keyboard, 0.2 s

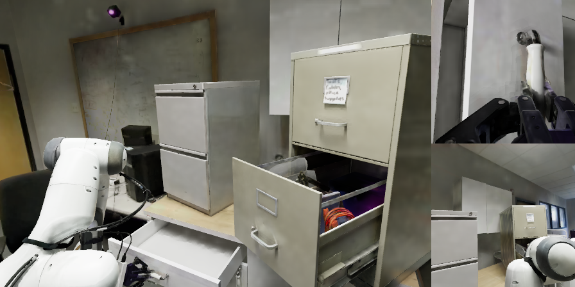R -297 763 884, 79 40 46, -21 89 -40, 13. Camera 674, -1 23 97, 100 4 0

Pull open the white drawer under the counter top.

> d4 w7 x12
